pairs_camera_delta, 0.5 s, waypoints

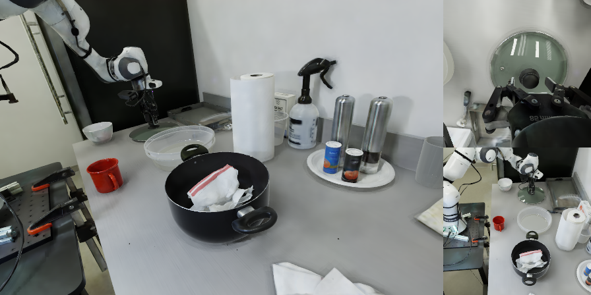R -345 -123 1093, 11 90 43, -68 -24 69, 82. Camera 390, -9 -89 -44

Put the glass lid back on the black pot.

position x=+1 y=-1 z=+6 rotation rx=+0.5 ry=+0.1 rz=+0.7 grip=-53
